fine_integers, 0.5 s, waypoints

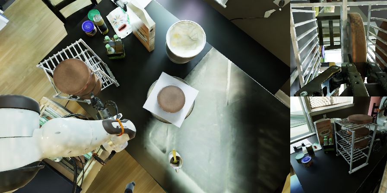R 332 -43 200, 42 91 0, 2 0 100, 17. Camera 430 -375 968, 7 9 -99, 54 -84 -4
33179,-4298,19983,4607,19848,19859,1685

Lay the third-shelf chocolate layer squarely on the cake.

33190,-4067,20089,4543,19926,19605,1711
